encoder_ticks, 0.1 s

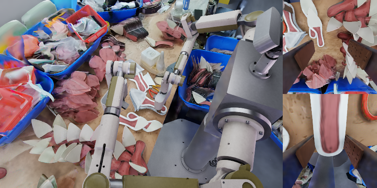R joints -32 77 -104 -122 -91 -83, 321 -82 39, 1 0 -100, -11 -99 0, 54. L joints -9 67 -95 -99 93 111, 463 167 280, 0 0 -100, 5 100 0, 69. Camera 175 547 1073, 24 -53 -81, -91 -41 0
1682,2926,868,654,1016,1102,54,1942,2810,969,923,3105,3306,69

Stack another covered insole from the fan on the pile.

1679,2928,872,650,1016,1101,26,1942,2810,969,923,3105,3306,68
